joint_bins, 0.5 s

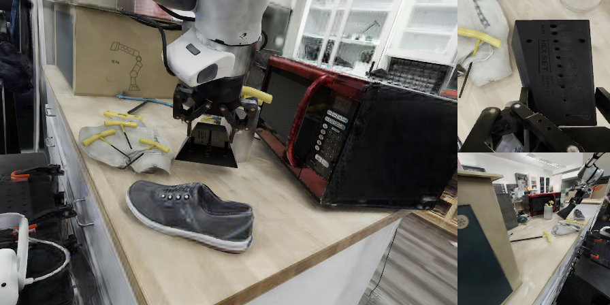R joints 4 0 -46 -131 34 123 62, 438 -254 133, 29 40 -87, 82 -58 1, 77. Camera 144 -657 307, 61 70 -38, 79 -59 18

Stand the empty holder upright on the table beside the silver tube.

109 182 142 168 165 109 97 117
